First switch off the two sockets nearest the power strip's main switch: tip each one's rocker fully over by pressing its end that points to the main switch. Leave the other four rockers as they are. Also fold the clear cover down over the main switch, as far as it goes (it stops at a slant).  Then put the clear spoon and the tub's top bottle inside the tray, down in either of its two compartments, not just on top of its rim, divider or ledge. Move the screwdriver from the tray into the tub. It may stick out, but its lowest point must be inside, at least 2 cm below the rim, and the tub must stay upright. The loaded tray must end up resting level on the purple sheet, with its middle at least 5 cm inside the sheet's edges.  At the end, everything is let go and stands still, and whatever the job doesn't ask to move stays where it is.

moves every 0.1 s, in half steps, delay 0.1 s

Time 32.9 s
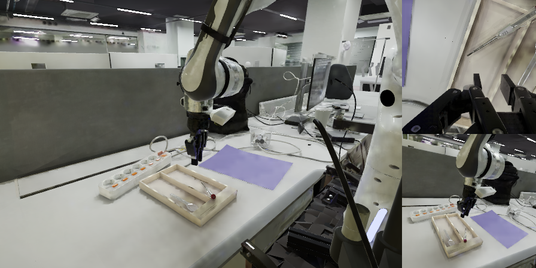C518 R500579409498600500464499407031e562428359

R627444620499428496500
R622450621499428496507
R617454625499430496500
R615460631499432496505
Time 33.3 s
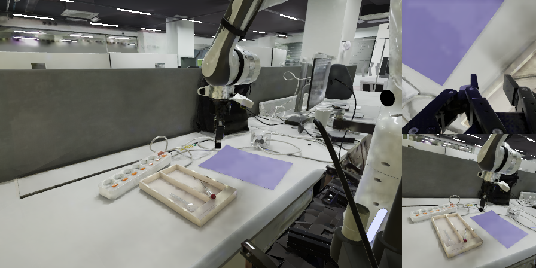C518 R521571432497600500504500400039e572426364

R612468634499434496500
R611476638498438493500
R609486642498440493500
R608498646498442493500
